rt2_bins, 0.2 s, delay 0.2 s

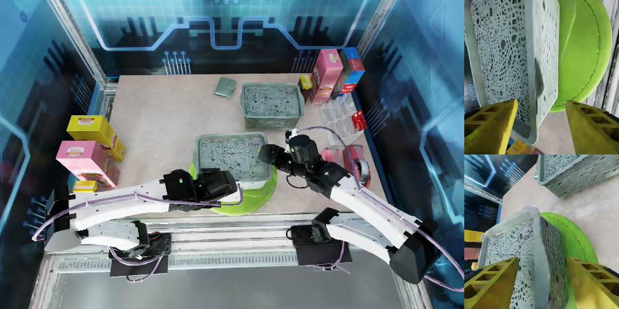R 241 -133 166, 64 48 -60, -1 -77 -63, 60. L 140 49 170, 51 -25 -82, -85 2 -53, 62. Camera -173 33 931, 48 -5 -87, -7 -100 2

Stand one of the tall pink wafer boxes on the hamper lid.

0 128 128 128 128 128 128 86 128 128 128 129 128 128 85
